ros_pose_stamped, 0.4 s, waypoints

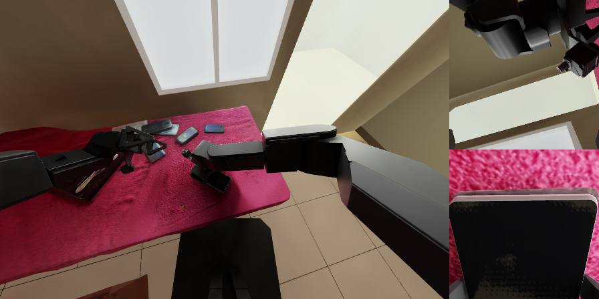R 431 88 27, -1 1 -100, 87 -50 -1, 74. L 482 251 181, 1 -100 0, 34 0 -94, 99. Base. Camera 220 24 563, 53 -1 -85, 0 -100 1
right_pose: {position: {x: 0.4313, y: 0.0879, z: 0.0266}, orientation: {x: -0.866, y: -0.499, z: 0.001, w: 0.008}}
right_gripper: {position: 0.0735}
left_pose: {position: {x: 0.4823, y: 0.2509, z: 0.1813}, orientation: {x: 0.120, y: 0.696, z: -0.697, w: 0.123}}
left_gripper: {position: 0.0988}
base: {forward: 0.0000, left: 0.0000, turn_left: 0.000}

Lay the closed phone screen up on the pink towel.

right_pose: {position: {x: 0.4295, y: 0.0897, z: 0.0119}, orientation: {x: -0.865, y: -0.501, z: 0.001, w: 0.004}}
right_gripper: {position: 0.0581}
left_pose: {position: {x: 0.4826, y: 0.2504, z: 0.1814}, orientation: {x: 0.120, y: 0.698, z: -0.695, w: 0.122}}
left_gripper: {position: 0.0997}
base: {forward: -0.0001, left: 0.0000, turn_left: 0.000}
